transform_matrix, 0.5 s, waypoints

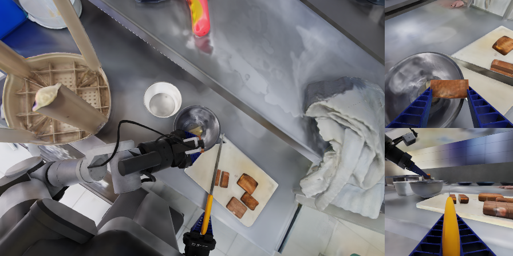R 151 -122 34, 91 35 21, 36 -93 0, 19. L 339 62 110, 66 -54 -52, -66 -75 -4, 55. Camera 213 147 760, 24 -5 -97, 56 -81 18
right matrix: -0.195 0.357 0.913 0.151 -0.076 -0.934 0.349 -0.122 0.978 -0.001 0.209 0.034; gripper: 0.019
left matrix: 0.370 -0.657 0.657 0.339 -0.372 -0.752 -0.544 0.062 0.852 -0.043 -0.522 0.110; gripper: 0.055

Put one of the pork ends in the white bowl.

right matrix: -0.196 0.358 0.913 0.151 -0.076 -0.934 0.350 -0.122 0.978 -0.001 0.210 0.034; gripper: 0.000
left matrix: 0.549 -0.115 0.828 0.408 -0.085 -0.993 -0.082 0.192 0.831 -0.026 -0.555 0.118; gripper: 0.052
